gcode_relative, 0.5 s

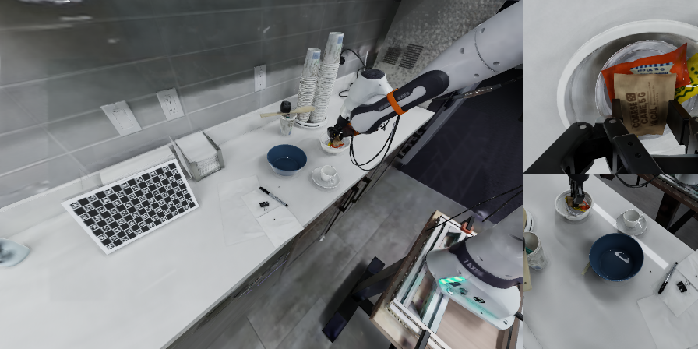R 603 -160 61, 19 -20 -96, 45 89 -9, 43. Camera 274 599 601, 51 -43 -74, -63 -78 1

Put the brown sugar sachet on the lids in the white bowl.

G91 G1 X0.1 Y0.3 Z0.2 A0.0 B0.0 C0.0 S32.0
